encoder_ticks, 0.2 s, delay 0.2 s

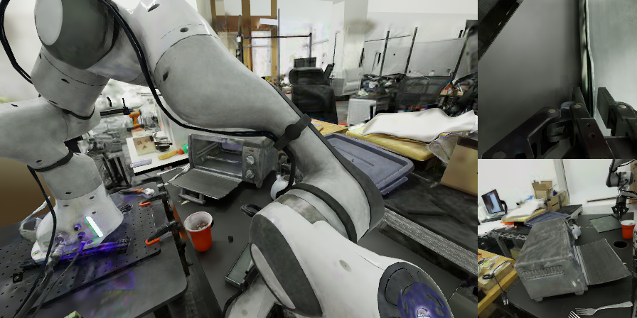R joints -41 53 -24 -90 38 106 -29, 334 -449 25, 5 54 -84, 81 47 35, 20. Camera 176 -647 485, 42 80 -42, 86 -50 -8
1579,2648,1775,1029,2486,3249,1721,20

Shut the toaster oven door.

1582,2617,1762,1043,2462,3194,1761,0
